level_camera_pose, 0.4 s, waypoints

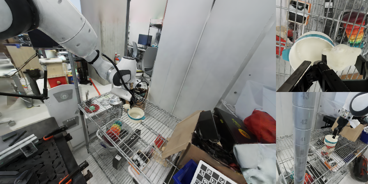R -15 460 590, 5 100 8, -88 1 47, 51. Camera 587, 6 49 87, 99 -12 0
R496615398505600508412501547051

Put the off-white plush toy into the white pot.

R508621401501600502411500545011
